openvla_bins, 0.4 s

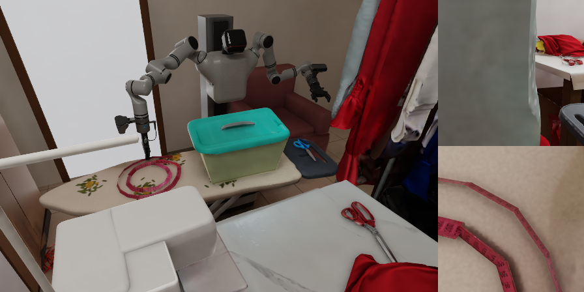R -324 54 1145, -2 87 50, -40 -47 79, 1. L 569 -256 1389, 3 72 -69, -100 2 -3, 62. Camera 644, 0 -85 -53

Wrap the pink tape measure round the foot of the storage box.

129 122 123 128 128 128 0 113 126 121 129 133 131 255
